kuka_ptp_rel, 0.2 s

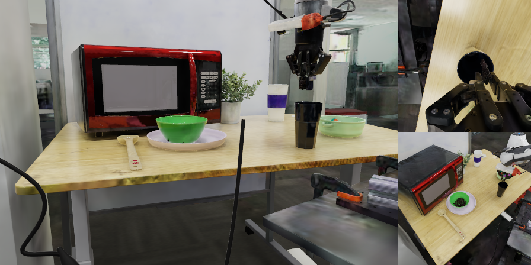R joints -75 -38 70 -153 47 129 46, 388 -60 180, 0 -1 -100, 100 0 0, 20. Camera -178 673 219, 82 -54 -20, -55 -84 0

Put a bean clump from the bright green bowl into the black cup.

PTP_REL {A1 -0.03, A2 0.00, A3 -0.19, A4 -0.17, A5 -0.01, A6 0.04, A7 -0.26}
GRIP(0.4)
